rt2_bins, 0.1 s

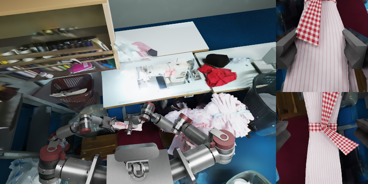R 324 80 91, 23 40 -89, 97 -9 21, 81. L 337 139 70, 11 -51 -85, -97 11 -20, 49. Camera -120 -11 1279, 53 -2 -85, -9 -100 -3

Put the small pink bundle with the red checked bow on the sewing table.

0 126 126 132 128 128 128 0 128 128 128 128 128 128 231
